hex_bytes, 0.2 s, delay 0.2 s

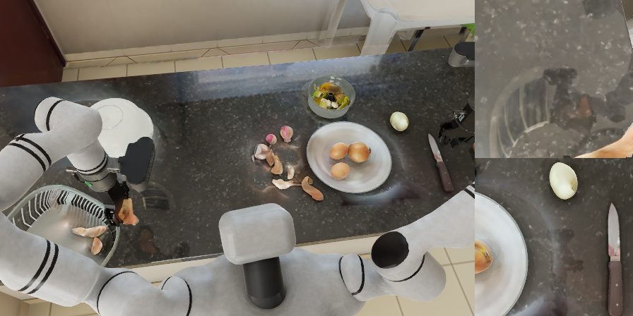R 488 720 478, 1 100 0, 100 -1 1, 20. L -260 784 340, 0 100 -1, -10 -1 -100, 53. Camera 883, 0 85 52, 100 0 0

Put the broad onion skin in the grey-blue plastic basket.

800800800800800800AD16D38D97FD800800800CB1
